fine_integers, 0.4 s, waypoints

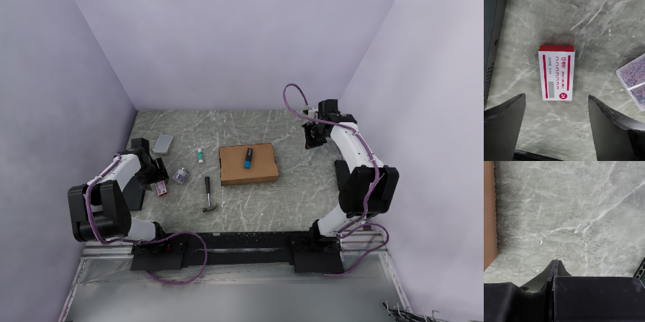R 371 -301 161, 45 11 -89, 22 -98 -1, 0. L 243 349 53, 21 10 -97, 43 -90 0, 66. Camera -124 5 855, 52 -3 -86, -2 -100 2
37096,-30103,16070,-29787,-3220,-7270,0,24307,34864,5348,-29967,-6833,-3495,6630

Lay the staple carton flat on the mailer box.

37107,-30105,16093,-29783,-3218,-7298,0,24493,35041,1622,-29993,-6607,-3414,6660
